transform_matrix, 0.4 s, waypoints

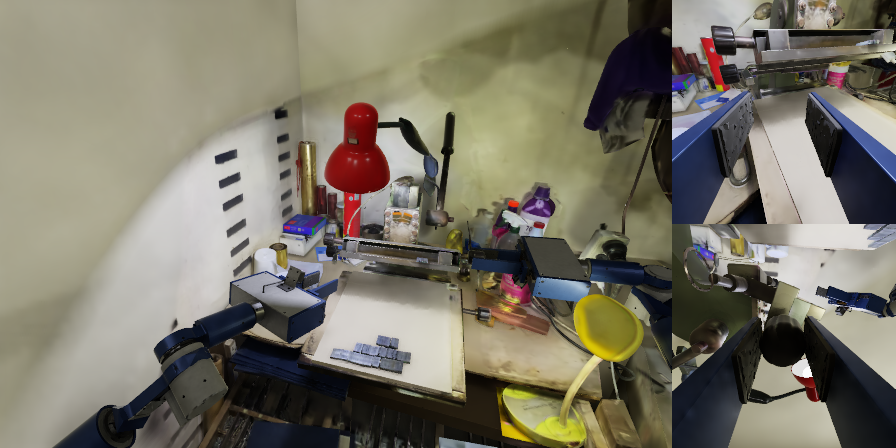R 676 -316 265, 33 94 -5, -94 33 -7, 30. L 656 8 227, 75 -63 -20, -64 -77 0, 40. Base. Camera 104 -2 608, 91 -3 -41, -3 -100 0
right matrix: 0.046 -0.943 0.329 0.676 -0.072 0.325 0.943 -0.316 -0.996 -0.067 -0.053 0.265; gripper: 0.030
left matrix: 0.155 -0.642 0.751 0.656 -0.131 -0.767 -0.628 0.008 0.979 -0.001 -0.203 0.227; gripper: 0.040
base: 0.000 0.000 0.000

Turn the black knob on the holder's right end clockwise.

right matrix: 0.018 -0.944 0.329 0.676 -0.063 0.328 0.943 -0.316 -0.998 -0.038 -0.054 0.265; gripper: 0.024
left matrix: 0.153 -0.642 0.751 0.656 -0.131 -0.767 -0.628 0.008 0.980 -0.002 -0.201 0.227
